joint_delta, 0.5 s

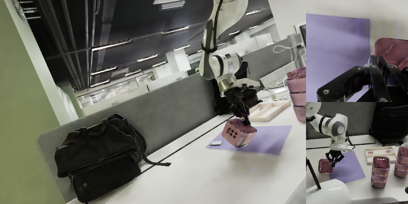R joints 33 24 -32 -127 32 118 -43, 433 63 115, -40 26 -88, -27 89 38, 4. Camera -83 600 399, 95 -30 -7, -31 -88 -36

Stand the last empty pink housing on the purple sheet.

R428619468652461280670496
